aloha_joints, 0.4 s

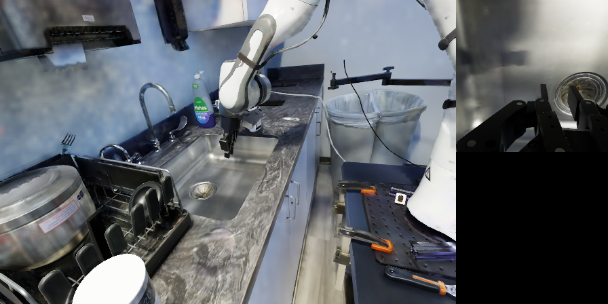R joints -18 30 2 -118 6 159 -19, 610 -177 -5, 19 1 -98, 7 100 2, 28. Camera 294 536 402, 36 -81 -46, -93 -34 -14
[-0.320, 0.523, 0.029, -2.065, 0.112, 2.772, -0.333, 0.32]

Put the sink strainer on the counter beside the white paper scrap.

[-0.203, 0.686, 0.001, -1.894, 0.068, 2.789, -0.228, 0.32]
